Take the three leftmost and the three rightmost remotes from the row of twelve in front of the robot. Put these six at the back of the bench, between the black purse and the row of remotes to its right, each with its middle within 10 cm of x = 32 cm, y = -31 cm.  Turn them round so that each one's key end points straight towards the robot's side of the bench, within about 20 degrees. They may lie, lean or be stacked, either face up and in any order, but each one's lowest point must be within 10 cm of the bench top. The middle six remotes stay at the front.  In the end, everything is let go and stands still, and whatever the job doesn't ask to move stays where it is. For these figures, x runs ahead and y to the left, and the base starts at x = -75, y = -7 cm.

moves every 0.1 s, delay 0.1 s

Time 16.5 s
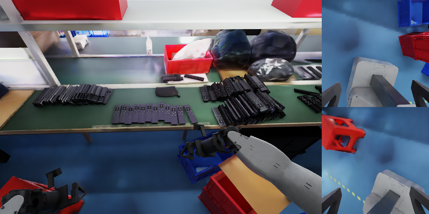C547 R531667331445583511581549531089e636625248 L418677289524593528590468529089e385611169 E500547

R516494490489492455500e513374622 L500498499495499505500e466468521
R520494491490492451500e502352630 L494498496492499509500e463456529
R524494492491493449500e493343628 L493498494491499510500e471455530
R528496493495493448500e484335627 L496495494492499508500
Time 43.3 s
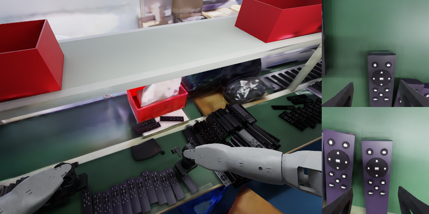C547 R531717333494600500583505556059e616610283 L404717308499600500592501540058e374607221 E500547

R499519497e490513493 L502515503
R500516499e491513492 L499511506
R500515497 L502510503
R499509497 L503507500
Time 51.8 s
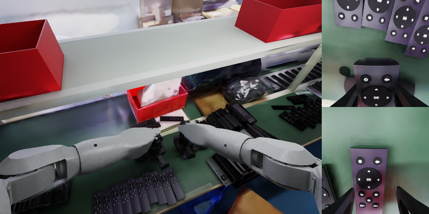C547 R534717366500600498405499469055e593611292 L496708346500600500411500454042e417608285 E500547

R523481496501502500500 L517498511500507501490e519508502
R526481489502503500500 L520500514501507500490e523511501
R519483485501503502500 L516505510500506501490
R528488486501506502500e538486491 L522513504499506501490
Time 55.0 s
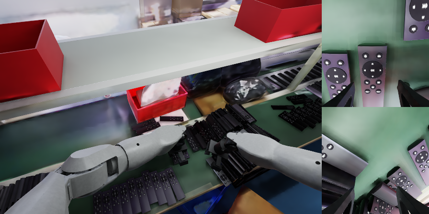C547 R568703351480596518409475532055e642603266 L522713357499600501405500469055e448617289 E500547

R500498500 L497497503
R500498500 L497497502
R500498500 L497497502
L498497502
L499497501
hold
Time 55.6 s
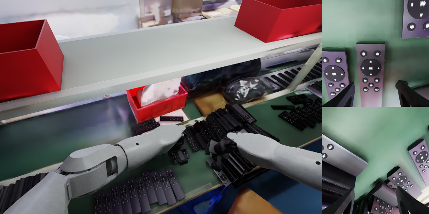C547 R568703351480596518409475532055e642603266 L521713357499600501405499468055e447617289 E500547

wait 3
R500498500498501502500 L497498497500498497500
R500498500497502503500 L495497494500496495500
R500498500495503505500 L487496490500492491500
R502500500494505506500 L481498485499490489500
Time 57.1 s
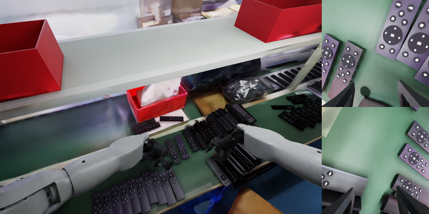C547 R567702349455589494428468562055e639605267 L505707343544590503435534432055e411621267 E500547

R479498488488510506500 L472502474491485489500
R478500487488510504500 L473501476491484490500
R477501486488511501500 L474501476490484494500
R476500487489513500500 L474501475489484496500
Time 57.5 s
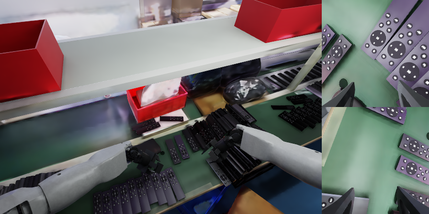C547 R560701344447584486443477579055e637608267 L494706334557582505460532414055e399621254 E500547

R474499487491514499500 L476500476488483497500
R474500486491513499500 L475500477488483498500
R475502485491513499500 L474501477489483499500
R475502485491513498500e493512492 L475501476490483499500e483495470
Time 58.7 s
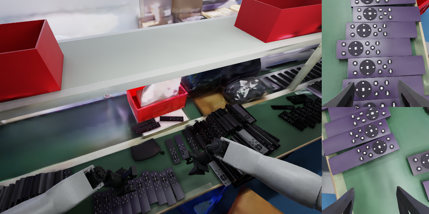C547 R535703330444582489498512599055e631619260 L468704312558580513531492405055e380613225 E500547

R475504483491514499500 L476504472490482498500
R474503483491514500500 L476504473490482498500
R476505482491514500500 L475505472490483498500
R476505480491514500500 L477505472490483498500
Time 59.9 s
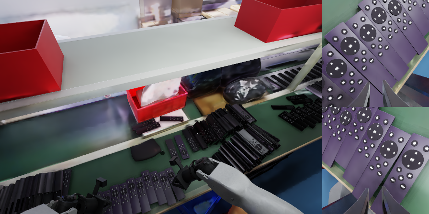C547 R515709314446584500561539569013e618639238 L443707291542587525589467468012e371602200 E500547

R488501484498512492494 L498504484493483506494
R495497495501513490500 L497504486493482508500
R498497498503513489500 L499504488494482508500
R494498492502513491500 L503503488495483507500
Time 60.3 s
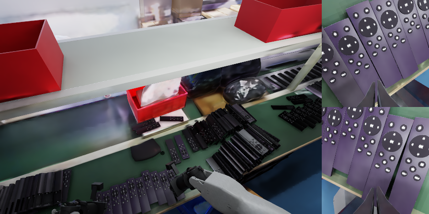C547 R515710313460591511578528556004e615640236 L440708287524594526597477495003e374606194 E500547

R489500487500506496500 L504502491498490504500
R488501485500506497500e494502496 L503502494499489504500
R495501491502511493500e493502497 L499502495499485508500
R499497500505512492500 L498502495499483509500
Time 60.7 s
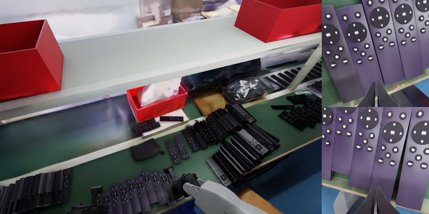C547 R512712306471594515587520545004e611643231 L438709285508596526598488513003e380612188 E500547

R498496499504509494500 L507502493499484506500
R492498492502506497500e495501500 L506503492499488504500
R492501489501505498500e500497505 L504503494500491503500
R496499495 L502500497501495502500
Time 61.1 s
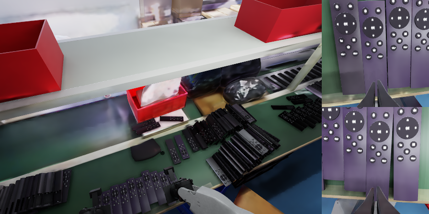C547 R511712305478595522592512537004e609645229 L440710283498597526596494529003e386617185 E500547

R503495508
R503495508
R501497504
R500498502
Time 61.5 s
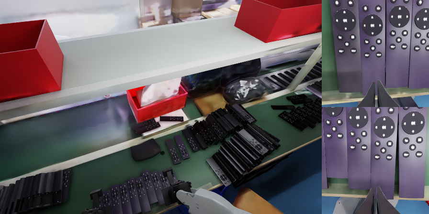C547 R511712304479595523593512536004e610644230 L441710282497596527595494531003e387619184 E500547

R500498502
R501498502
R500498502
hold
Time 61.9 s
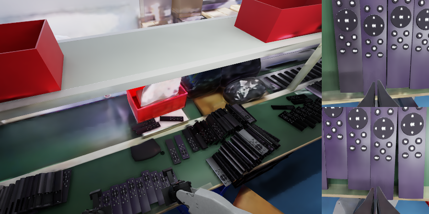C547 R511711305479595523593512536004e610644231 L440711282496596527595495532003e387619183 E500547

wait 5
R501498497 L501499497
R503499493 L502500493
R506500488 L504501487
R509502484e517491501 L506502482
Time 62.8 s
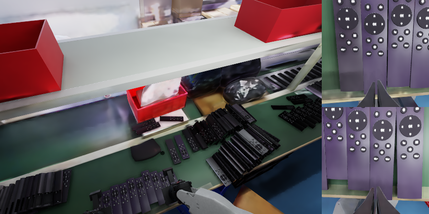C547 R512710305479595524593511535004e611643230 L441711280496596527595495532003e387618182 E500547

R510505477e520489500 L508503478
R513506476 L510505474
R513504484 L510507475
R510507483 L509507478
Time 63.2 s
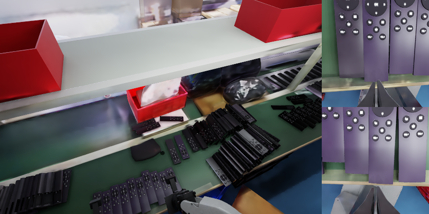C547 R516712298480595525593510535004e617641228 L443713272495596527595496532003e388617178 E500547

R507511482 L507509484e509501486
R505513483 L506510487e511503487
R504513488 L508512488
R503512492 L504513490
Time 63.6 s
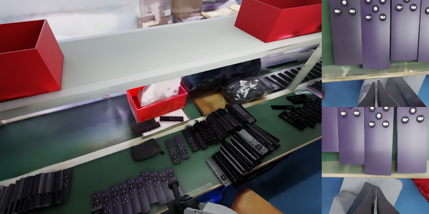C547 R517716293479595524593511536004e619641226 L445716268496596528595495532003e389617174 E500547

R503512494e501497502 L502512495
R502512494e500498502 L501511497
R502510497 L502510499e511506495
R502507502 L502508501e512507494
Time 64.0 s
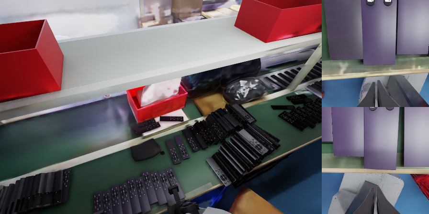C547 R518722290480595523593511536004e620640226 L445721265495596527595496531003e392618172 E500547

R500503502 L503505500
R499503502 L503504499
R498503503 L501505500
R498502504 L499504503
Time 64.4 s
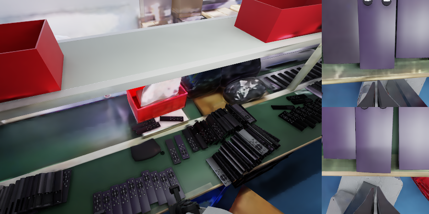C547 R519724291480595523593511535004e619641226 L445722266495596527595495532003e394620171 E500547

R496500504 L499502505
R495498504 L501500506e508505498
R496498504 L501500506e509505496
R497498502 L502500503
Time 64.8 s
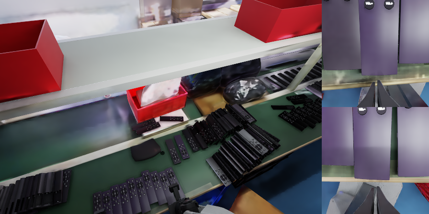C547 R518724293480595524593511535004e618641227 L444723269495596528595496532003e395621172 E500547

R498499500 L502500499
R498499499 L501500498
R498499499 L501500498
R498499500
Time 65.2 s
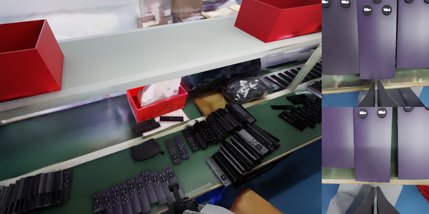C547 R518724293480595524593511535004e618641227 L445723269496596528595495532003e397622171 E500547

hold
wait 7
R500498501 L500500502
R499498503 L499500504
R498498507 L498500507
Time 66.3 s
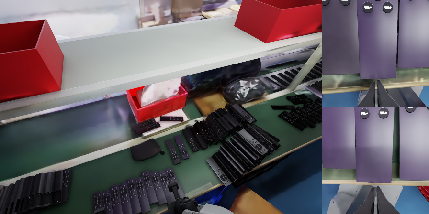C547 R517724293480595524593511535004e617641228 L444724268496596527595495532003e397622171 E500547

R496498510 L498498511
R494498516 L496497518e508507504
R493497520 L494497521e510509505
R492497523 L494497523
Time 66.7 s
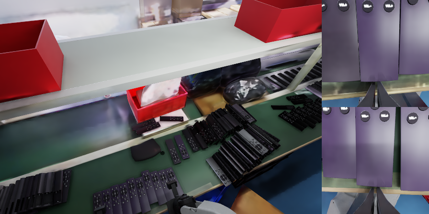C547 R515725298480595523593511536004e615642231 L443725272496597526595495531003e398624173 E500547

R493497524 L494497523
R493497523 L492497525
R493497522 L492496525
R493497519 L493496522e510509507
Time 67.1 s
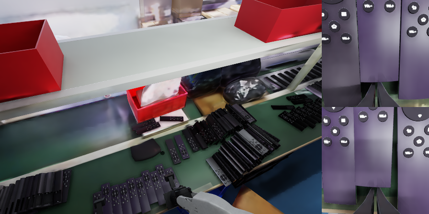C547 R513725306480595523593511536004e611642236 L441725279496596526595496531003e400627176 E500547

R494497517e493496518 L495496519e511509505
R497491508e500494513 L499492509
R501484503 L502485501
R502482501 L501482500
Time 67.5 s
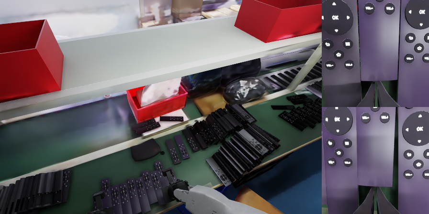C547 R510722310480595524593511536004e609642240 L440723284496596527595495532003e402629177 E500547

R502484500 L500483500
R502482505499500498500 L497479507499500500500e502499499
R500478511498501498500e502492516 L494474513e501500503
R492478522498500499509e495491527 L492474525498499500509
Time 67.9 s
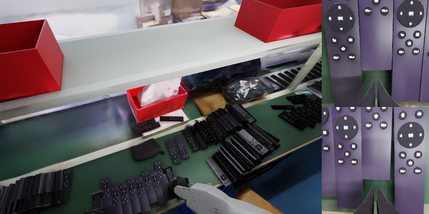C547 R511717310482596521593510535004e609641243 L438716285496597525595496532003e401629178 E500547

R490477535499500499509 L493478531497500499509
R494484528500500499506 L496485527500500499506
R491491522498500499521e491489528 L491490527499499500520e487497528
R491497521495500498521e488486535 L490494525496499500520e482495535
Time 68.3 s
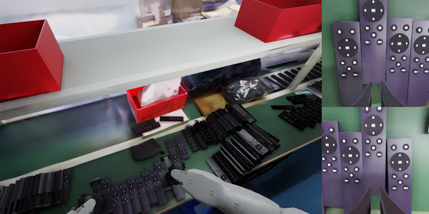C547 R508710321482596520593510535015e606639251 L437711293498598522595495532015e401631184 E500547

R492499526495500496532 L488495529495500501531
R491490537498501497521 L480489538498500503521
R490492530497500498521e483484534 L489493531497500500520e463474554
R490498519495500498510e485481535 L488496525496500500511e458466556
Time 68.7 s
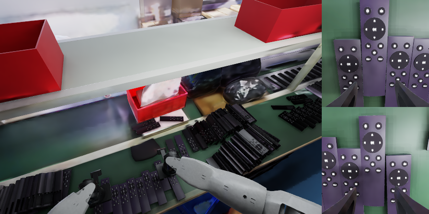C547 R504710330486598512594509534053e599635263 L437711301501599513595495532052e394628199 E500547

R494500519495500496506 L478493529496499502506e465468554
R496496524497500496500 L480493530496499502500e474472551
R493495520496500497500e485482527 L484492531496499501500e480475549
R492499512495500498500e487480528 L487494527495499500500e484477545
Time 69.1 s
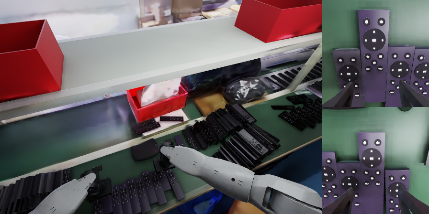C547 R502712335491599504594507534058e593630273 L433712306500600507595498532058e385620213 E500547

R496498515497500497500 L487495525496499500500e489481539
R497495518498500498500 L487494525497499501500e492484534
R497497512e491483520 L489493524498499501500e495487528
R496500507498500499500e493480521 L491493521
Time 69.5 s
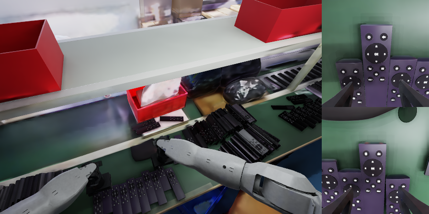C547 R501713339493600499594507534058e589625281 L430713312500600500595500533058e382616224 E500547

R499497509 L495493514
R499494513 L497497507
R498497509e497484515 L498500505e495488513
R498501505e497481517 L498500506e494486516
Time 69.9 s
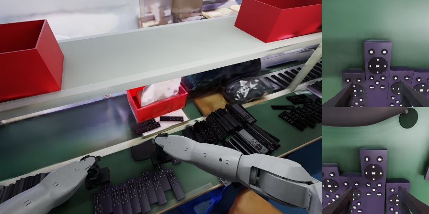C547 R500713341494600498594506534058e587620286 L429713314500600499595500532058e381614229 E500547

R499497509 L496495512
R498493513 L491490518
R498496508 L494494513
R499499502e497494505 L498497505e497492508
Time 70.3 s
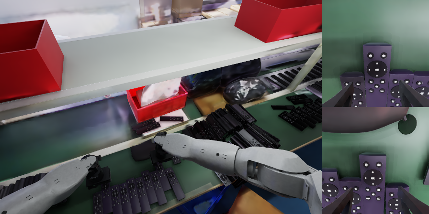C547 R500713345494600499594506534058e586617290 L428712318500600501594500533058e380612232 E500547

R499500500e499494504 L499498502e497492507
L498496504
R499497502 L496493508
R499497501 L497494506
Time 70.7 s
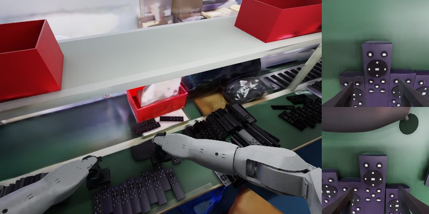C547 R500714344495600499594505535058e586616290 L428713317500600500595500532058e380611233 E500547

R499498501 L499498501
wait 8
L500498500
R499503499 L501502501
R496507498 L502507501
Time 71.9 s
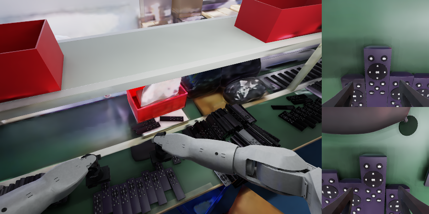C547 R499714344494600499594506534058e585616290 L427713318500600500594500533058e380611234 E500547

R495512496 L502512501499501500500
R494514495 L503515501e505501509
R496519494 L506517500e505501510
R499521495 L502515504
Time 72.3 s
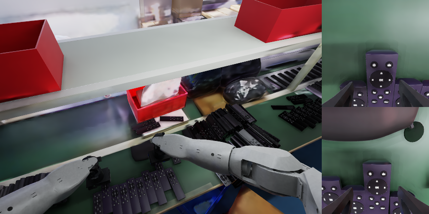C547 R497718345493600499594506534058e582617290 L427720316499600498595501532058e381612235 E500547

R501518497 L500511506
R501514497 L502510503
R501509497 L503506501
R501506497 L503505500
